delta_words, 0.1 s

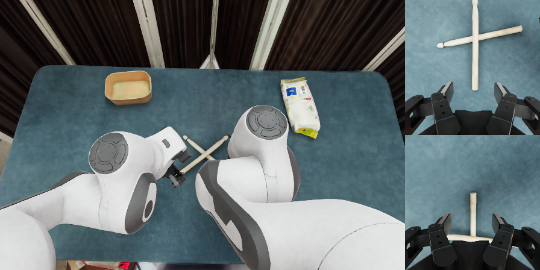R 102 705 185, -2 100 3, -65 1 -76, 60. L -79 700 180, 22 96 18, 60 1 -80, 60. Camera 837, 1 93 37, 100 -1 0

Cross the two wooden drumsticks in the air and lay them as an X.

R right 2 near 5 tipaway 0 close 1 L left 2 down 2 near 5 tipnear 1 ccw 1
